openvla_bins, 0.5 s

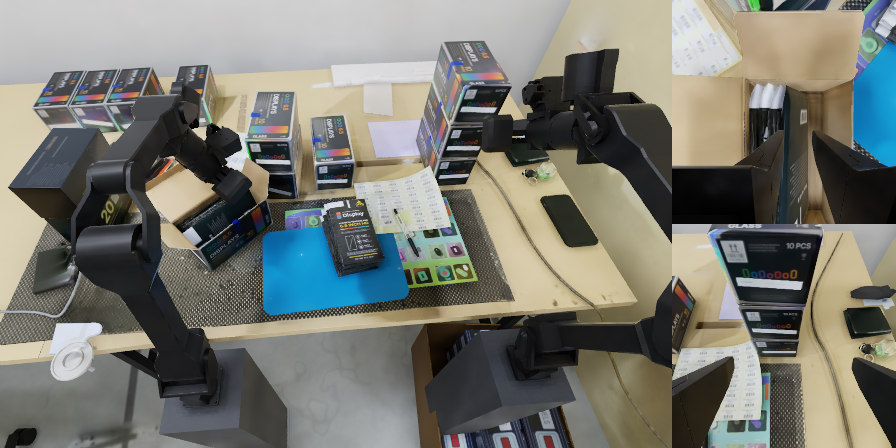R 341 -172 677, -7 -22 97, 100 -5 6, 86. L -234 -81 778, 24 38 90, 74 53 -42, 20. Camera 719, 0 -58 -81

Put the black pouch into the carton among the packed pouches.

128 128 128 128 128 128 255 128 114 110 128 128 128 135
